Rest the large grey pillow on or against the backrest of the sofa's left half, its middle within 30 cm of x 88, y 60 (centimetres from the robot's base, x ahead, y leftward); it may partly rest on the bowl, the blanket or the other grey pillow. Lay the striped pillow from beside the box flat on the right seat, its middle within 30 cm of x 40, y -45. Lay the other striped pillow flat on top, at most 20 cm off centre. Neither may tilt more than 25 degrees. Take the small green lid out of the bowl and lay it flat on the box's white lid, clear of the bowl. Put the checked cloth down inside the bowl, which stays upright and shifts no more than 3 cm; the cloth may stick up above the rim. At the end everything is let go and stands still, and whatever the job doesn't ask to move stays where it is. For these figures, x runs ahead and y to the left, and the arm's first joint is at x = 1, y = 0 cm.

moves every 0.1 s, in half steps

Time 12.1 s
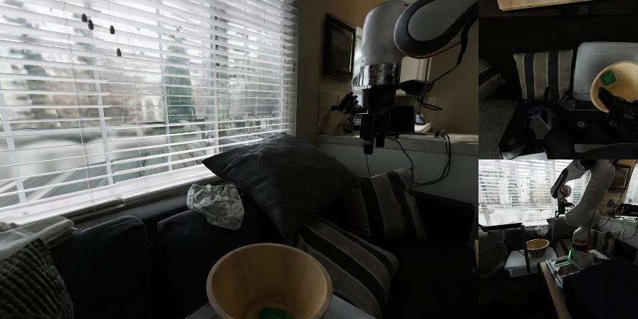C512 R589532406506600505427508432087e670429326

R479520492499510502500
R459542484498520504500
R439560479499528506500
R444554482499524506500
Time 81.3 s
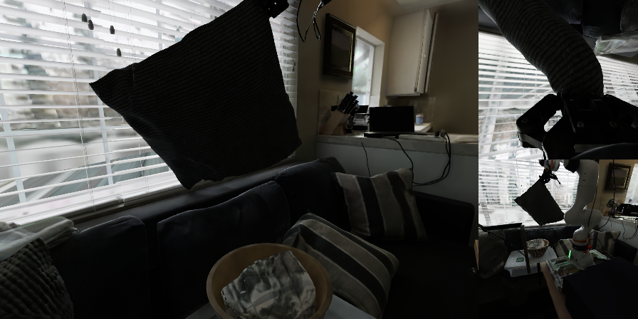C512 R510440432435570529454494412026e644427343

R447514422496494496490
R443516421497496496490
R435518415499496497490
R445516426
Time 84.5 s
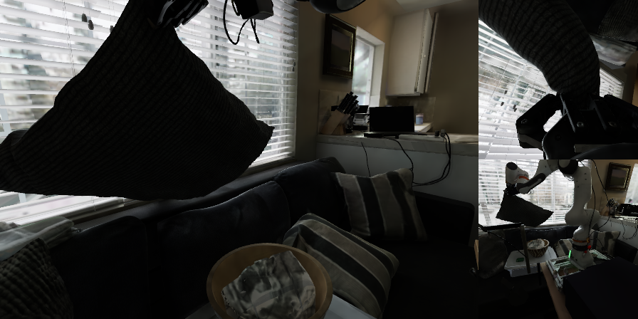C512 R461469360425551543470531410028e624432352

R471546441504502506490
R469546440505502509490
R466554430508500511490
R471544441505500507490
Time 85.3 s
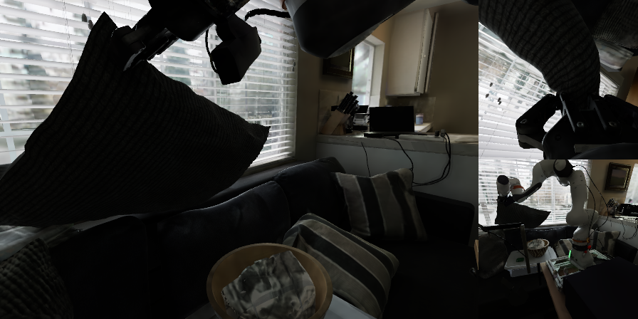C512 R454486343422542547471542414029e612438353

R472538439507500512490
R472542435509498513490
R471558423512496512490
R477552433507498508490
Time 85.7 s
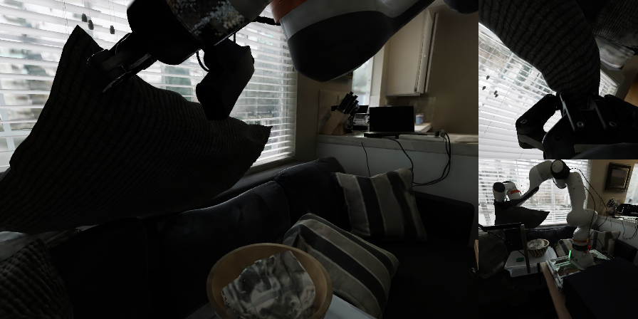C512 R450492336420534549470547417029e607442351

R479558434507498508490
R479564434509496509490
R480576428512496512490
R484564441506496510490
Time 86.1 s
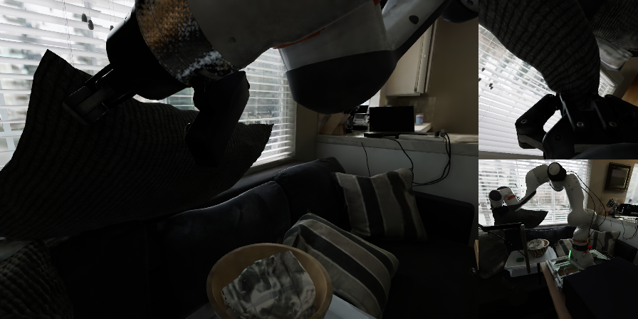C512 R448499328418527550470554421030e601446349

R488570443506498510490
R489574441508496511490
R491586437512496512490
R497598434516496512490
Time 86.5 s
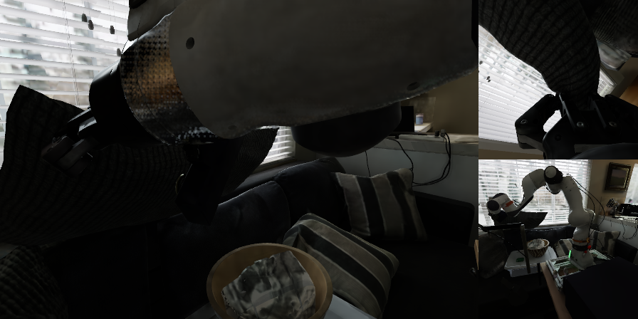C512 R447508320416519551468558425030e596451345

R502604436516496512490
R507606441518496513490
R506580461511496510490
R510580467513496511490
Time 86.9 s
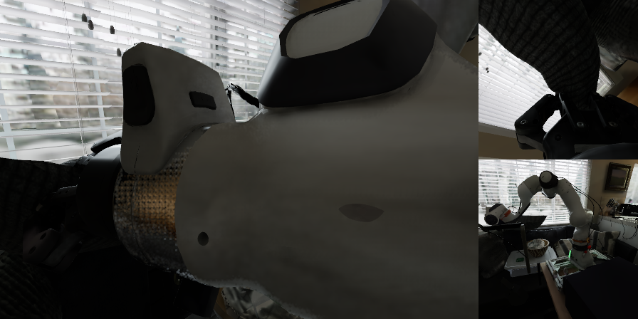C512 R448520312415510551466564431032e590458340

R511582472514496512490
R516592472518496513490
R513576482513498511490
R514580485514498512490e476546468
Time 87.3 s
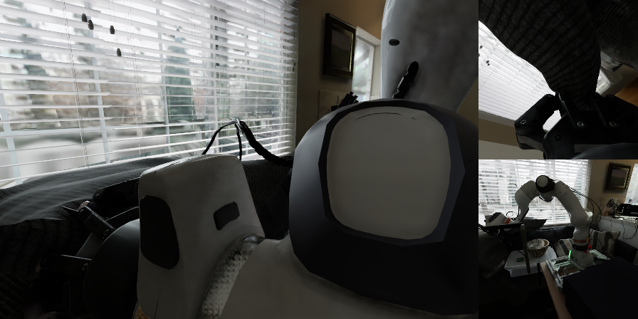C512 R450529307414502550464568436032e586464336

R514582485513498513490e476552463
R512582484515498514490
R514588480517498515490
R512592479519498516490
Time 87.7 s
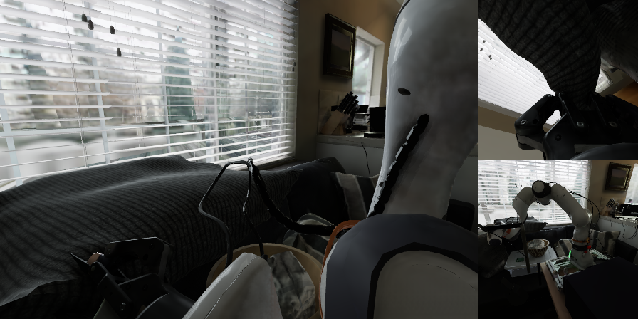C512 R453542303413492549460572443032e582472330

R509576482515498514490
R508578484515500514490
R508578484514500516490
R506556487509500513490
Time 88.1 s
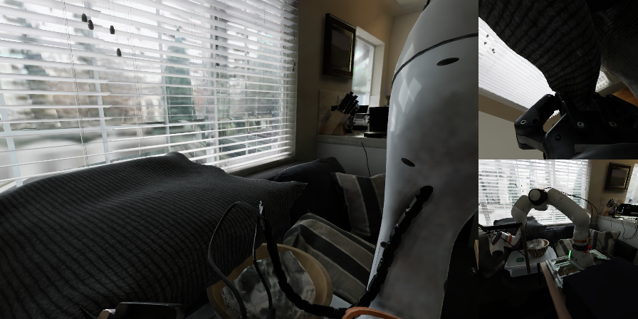C512 R455554300414483548457574449032e579483324

R506562487510500516490
R508566488510500516490
R508572488509500518490
R508572488509500518490
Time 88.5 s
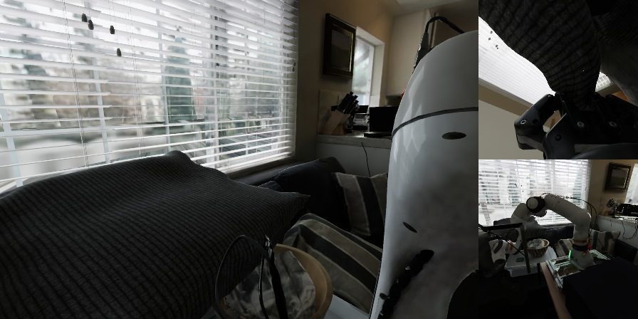C512 R456565299415475547453575454032e577495320

R507564490507500517490
R503542495502500514490
R501532498500500513490e506554474
R500526500499498511490e507546477
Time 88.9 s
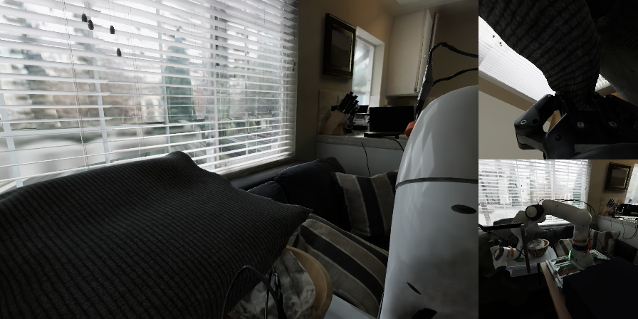C512 R457572298417469546449575457032e577505317

R499522502499498511490
R501520503497500510490
R501518503497500510490
R502516505497500510490
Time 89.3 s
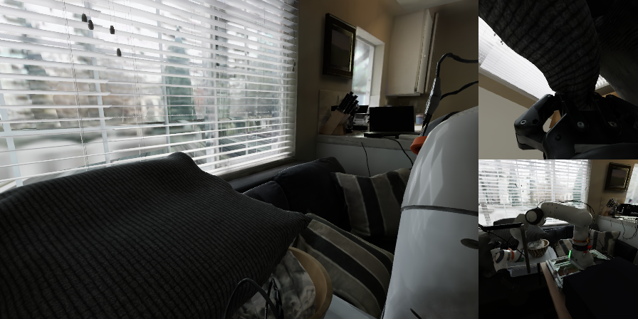C512 R457576297417465544447574458033e578511314

R504518506498500508490
R504518506498500508490
R503512508496500507490
R503506508496500507490
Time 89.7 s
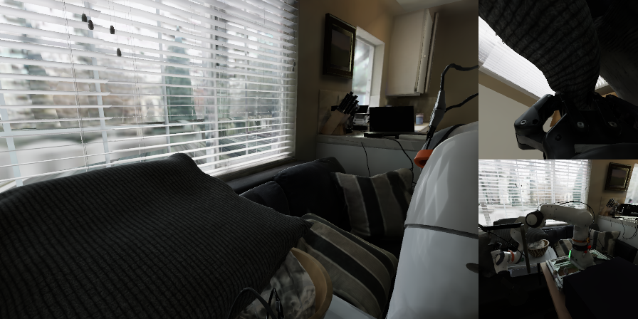C512 R457578296418463544445573459033e579515313

R503502508496500504490
R502500510
R502500510
R502500510
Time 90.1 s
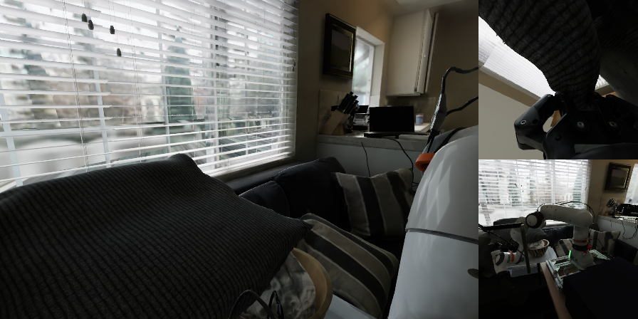C512 R457578296418463544445572459033e579516313

R502500510
R502500510
R502502510
R502502510
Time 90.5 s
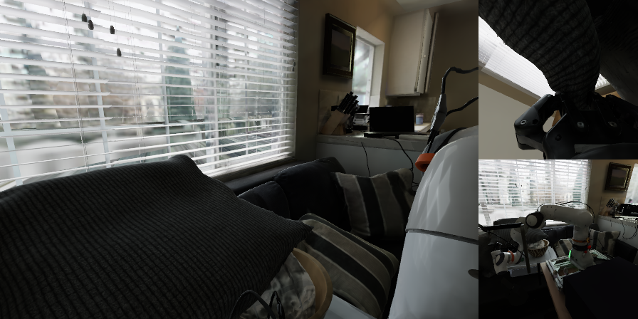C512 R457578296419462545444572458033e579516313

R500502509
R500502509497500501540
R500502509500500500540
R500502509500500500540
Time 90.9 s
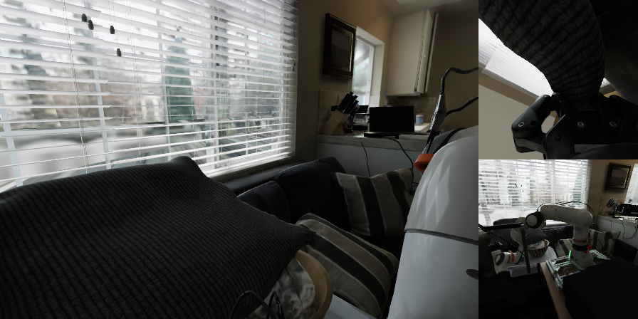C512 R457579297419463545444571457047e579516313

R502498505503502499540
R502494501503502499535
R504494497503502499526
R504494493503500499516
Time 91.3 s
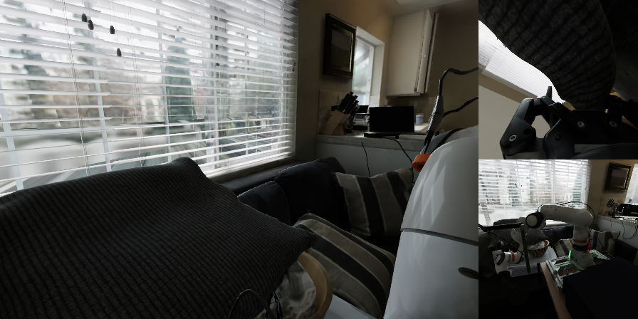C512 R457579298419463545444571457080e579517314

R504494493503500499506
R504494493
R504494496
R504494496
R504496496
R504496497
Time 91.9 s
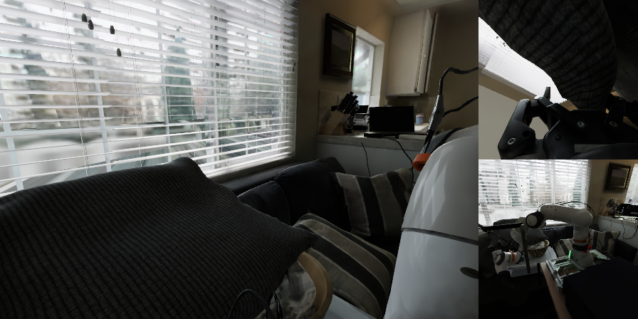C512 R457579298419463545444571457086e579516313

R504496497
R503496499
hold
hold
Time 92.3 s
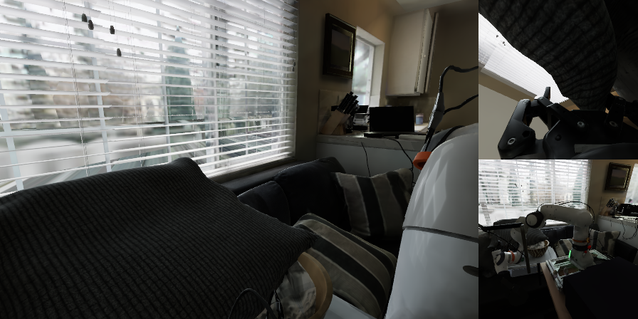C512 R457578297418463544444572458086e579515313

hold
hold
R529506496500494491500
R557510493500488482500
R581508489498480472500
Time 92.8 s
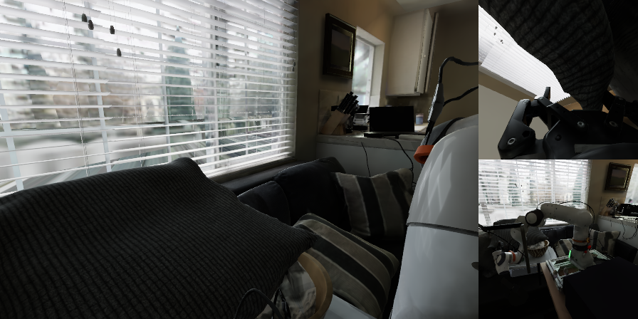C512 R461580295416465542448574458086e579511314

R595504493495476469500
R602492501492472467500
R606486507489470468500e523328527
R598478519483474467500e531332531
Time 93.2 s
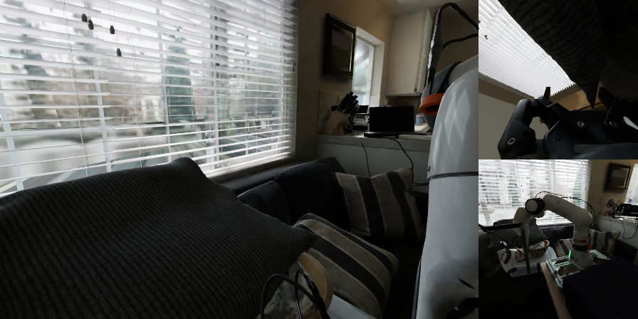C512 R474579292408477532464580452086e579492316

R591472527477480466500
R578462545469492467500
R572456558464504469500
R563450567459514471500
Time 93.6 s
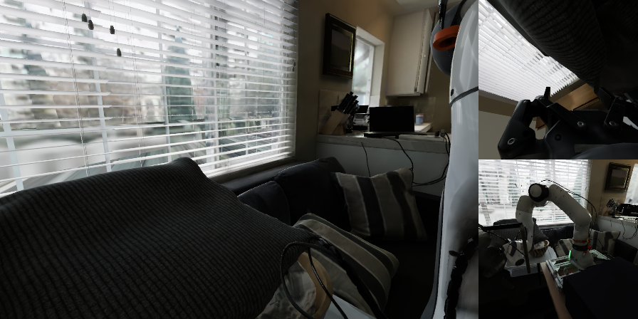C512 R485573297405493530476578442086e585472321

R557446570456520472500
R551444572453526473500
R546440574451528473500
R544438573450530475500
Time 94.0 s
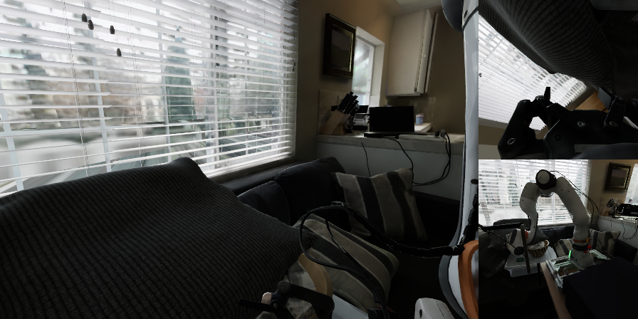C512 R492565307410512542478570432086e593456329

R544438573449532477500
R543438570448532479500
R544438569448532479500
R542438568449532482500
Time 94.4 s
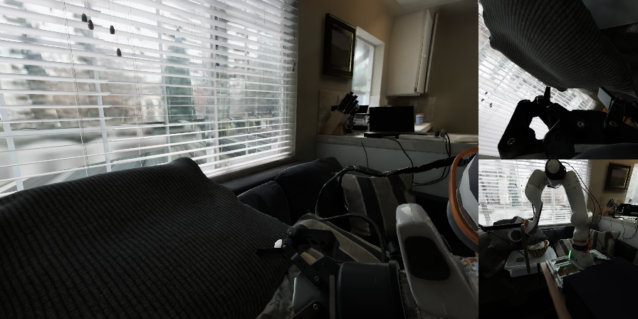C512 R498557317419529550474559423086e605444335

R542438568451532482500
R541440567453530481500
R539442566455528482500
R527454545466520488500
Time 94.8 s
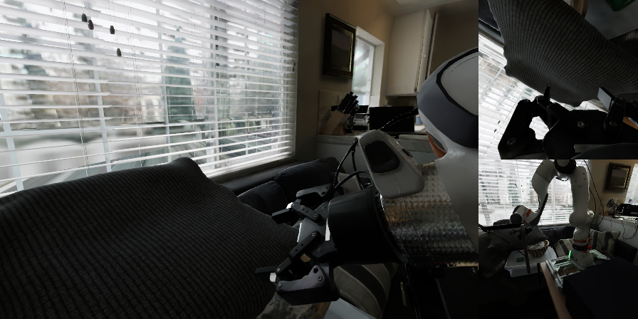C512 R505549329432548555465545418086e619434339

R524456545468518489500
R527462549466518488500
R518468540471516490500
R517464551470516492500
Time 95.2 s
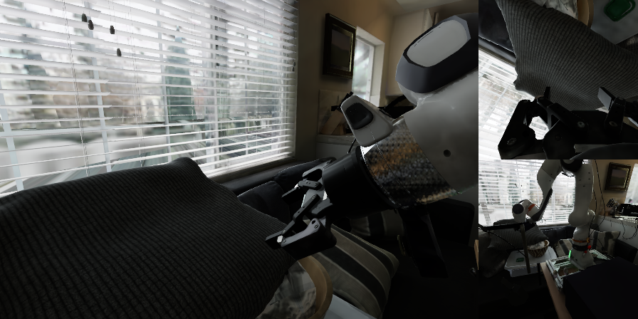C512 R510545338441559555460538416086e630430339

R519464556469516491500
R515468547472514493500
R513466555471514495491
R516468559471514495491
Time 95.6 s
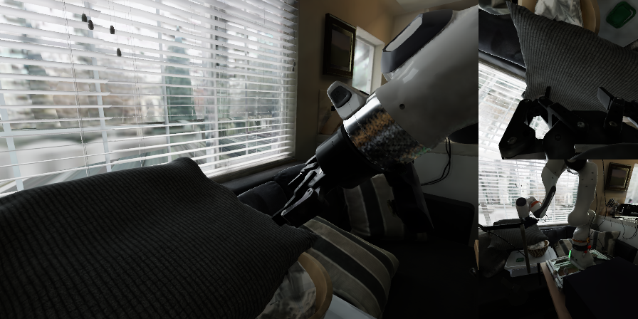C512 R516542349451569553454531417081e638428339

R513472555473512496493
R512474562475512497493
R512478566476512499493
R511480568476510499495
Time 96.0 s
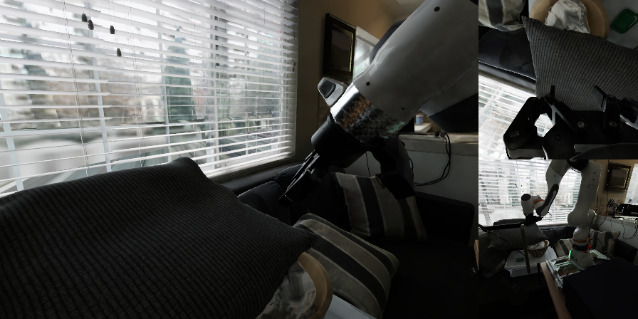C512 R521541361458576550449526418070e643427340

R508484573478510500493
R509486578479508501493
R508488580479508501495
R499488557483506503500
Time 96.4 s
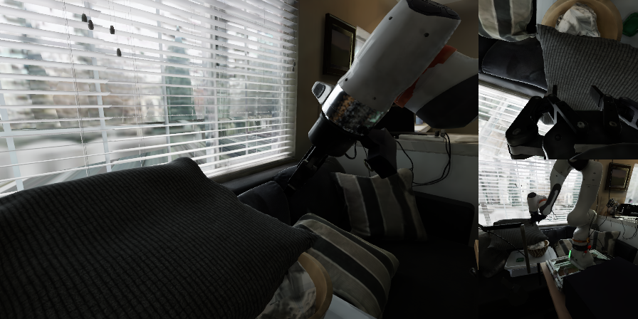C512 R526542374464581546446522419063e646426341

R498486559485506504493
R498488564485506504493
R502488577483508503493
R495486564485506504500
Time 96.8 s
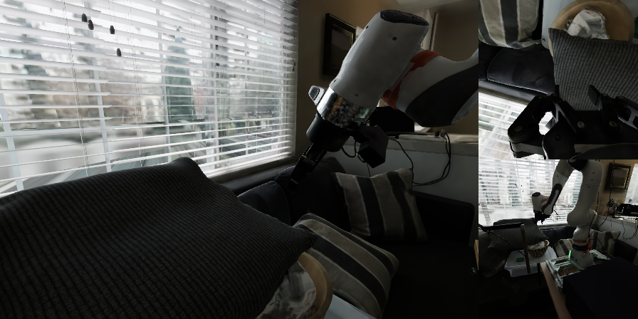C512 R531543384469585543443519420056e646426343

R495486569485506504493
R496488572485506504493
R499490584485508504495
R492490570488506505500
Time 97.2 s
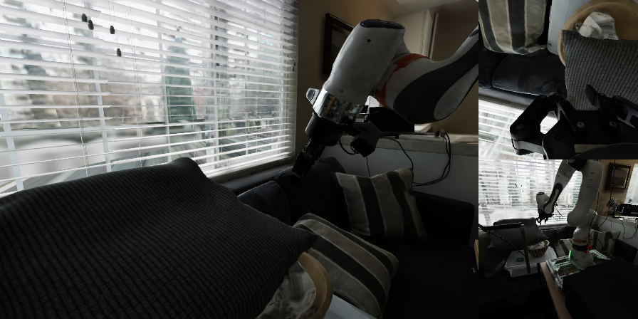C512 R535544395473588539441517421049e647426345

R491492573488506505493
R491496578487508505493
R492498589485508504493
R485496580488508505500
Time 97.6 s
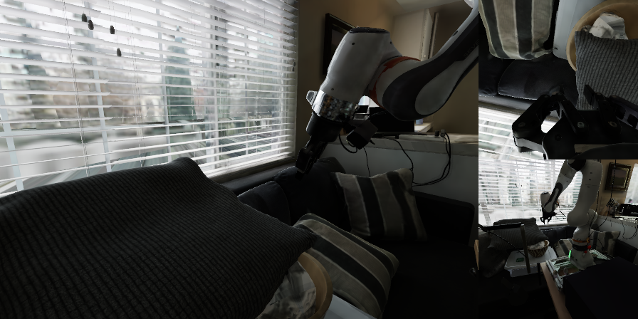C512 R540544404476591535438514423041e647426347

R483496585488508505493
R479496592489508504493
R482496605489508504495
R476494593492508503500
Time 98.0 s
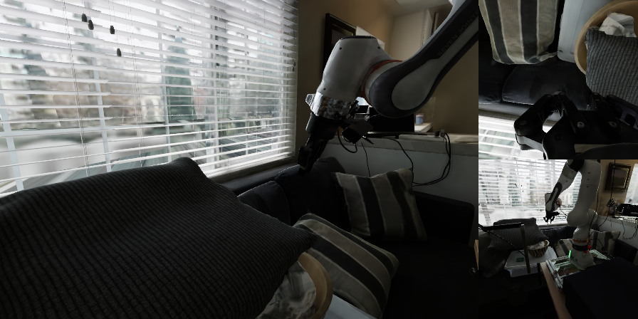C512 R543545413479593531436510424034e646427349

R479496597492508503493
R484496601493510501493
R489498613491510500493
R487496598494510499500
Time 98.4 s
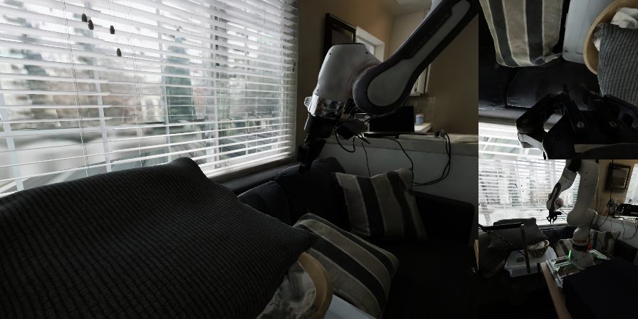C512 R547547425481594526433507426027e643427353

R487496603492510498493
R488496606493510496493
R492496616491512496495
R487496603493510496500
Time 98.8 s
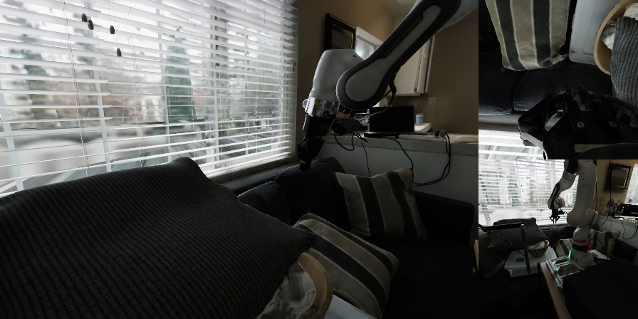C512 R551548436484596522430505428020e639429357

R488498606492510498494
R489500608492510498493
R495500618490512497493
R491498605495510497500
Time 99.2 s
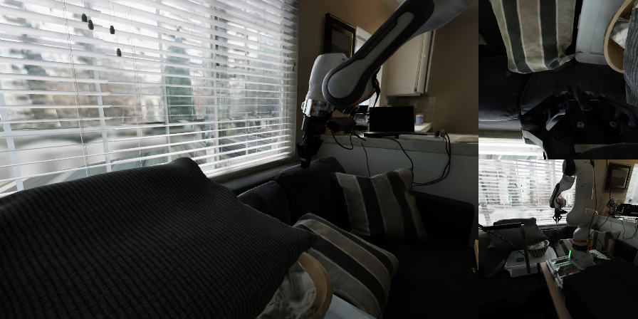C512 R554549447488598518428503431014e635430361

R491500609495510497493
R490504611493510496493
R494508620492510498495
R489506604494508499500
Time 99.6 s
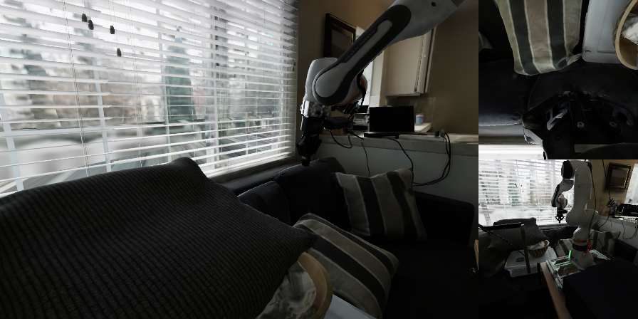C512 R558550457491599514425502434007e631433366

R490516606496508498493
R490524606495508497493
R491528609494508499495e453552577
R493540615496508500500e453560582
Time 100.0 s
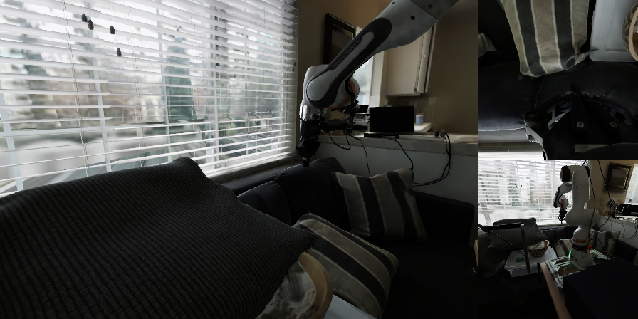C512 R561554468494599511423502436000e626437373

R491552614496508500500
R488558606496506500500
R482568596497506501500
R478576590
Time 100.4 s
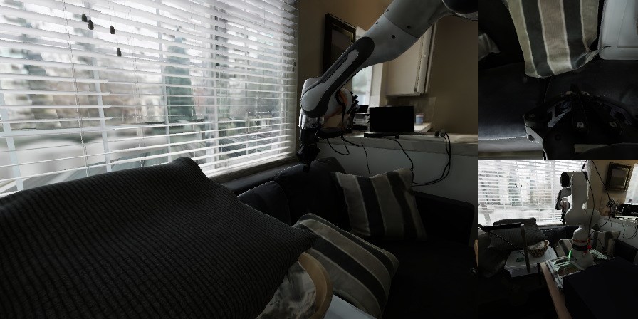C512 R564561477496600508422502437000e622443381

R478578585
R476562575502502505500
R475556573504502506500
R473548569505502507500
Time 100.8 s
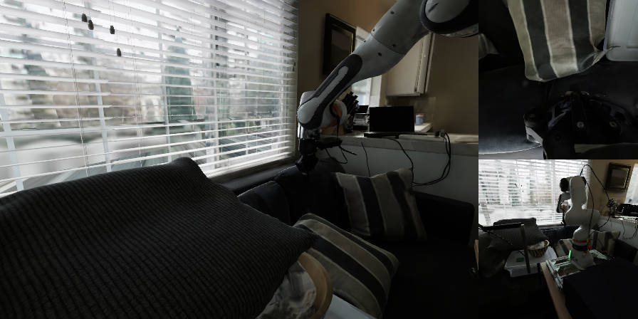C512 R566572482498600506422502438000e619450388

R472542566507502508500
R471536564507502508500
R473532560507502508500
R472526557507502508500
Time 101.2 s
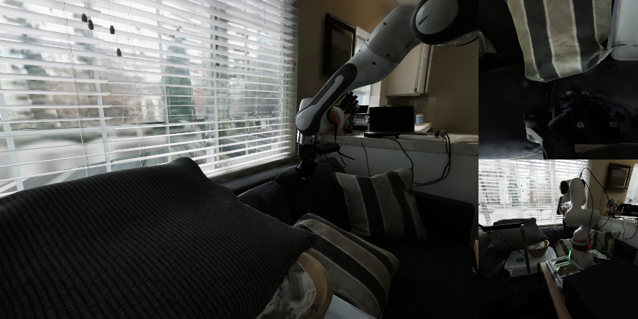C512 R566579486498600505422502437000e617454392

R473522556507504508500
R473520554507504508500
R474520552507504508500
R474520552507502508500
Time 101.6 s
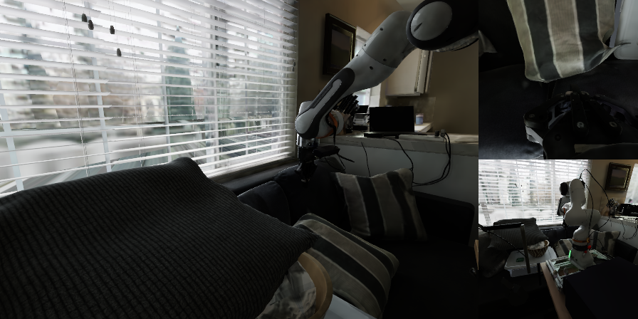C512 R567581487498600505422502438000e616456393

R473516549507502508500
R473510547507502508500
R472506544507502508500
R472504544507502508500
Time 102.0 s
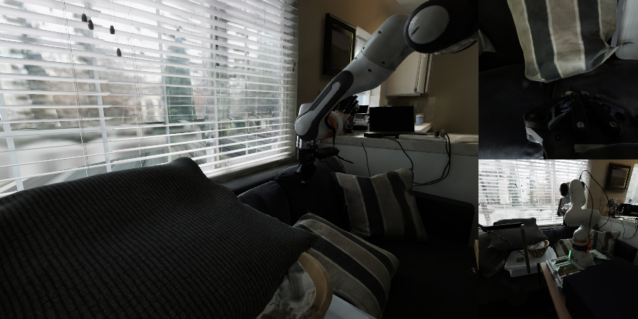C512 R566583488498600506422502437000e616458394

R473502542507504508500
R477502538505502507500
R481500529504502504500
R488498519
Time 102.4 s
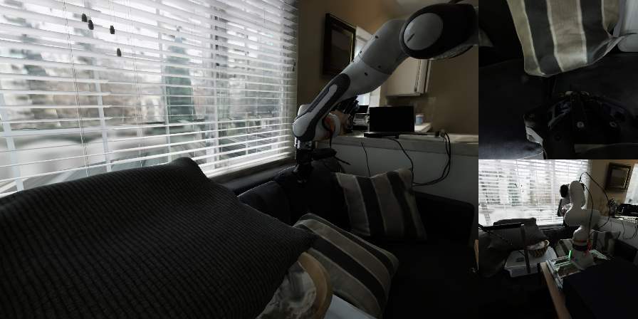C512 R564583493495600508421501438000e615460396

R494496508
R497496501
R500496496
R503498495
